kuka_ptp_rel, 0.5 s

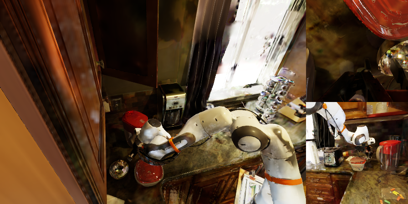R joints 1 29 12 -102 3 157 0, 742 181 102, 39 22 -89, -16 97 17, 35. Camera 303 596 922, 45 -70 -56, -84 -54 0

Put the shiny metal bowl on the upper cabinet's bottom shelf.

PTP_REL {A1 0.61, A2 1.61, A3 -0.56, A4 1.06, A5 -0.65, A6 1.06, A7 -0.34}
GRIP(35.3)
